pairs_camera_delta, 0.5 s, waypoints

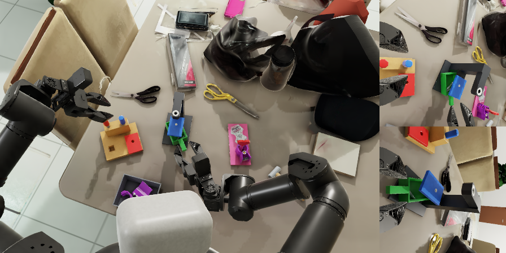R -19 70 1170, -34 -59 73, 93 -33 17, 42. L -274 -55 1103, 57 16 81, 31 86 -39, 39. Camera 1164, 1 -42 -91

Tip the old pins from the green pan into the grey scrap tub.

R: position x=-7 y=+1 z=+35 grip=-1 | L: position x=+0 y=+0 z=+0 rotation rx=+0.1 ry=+0.0 rz=+0.0 grip=+1
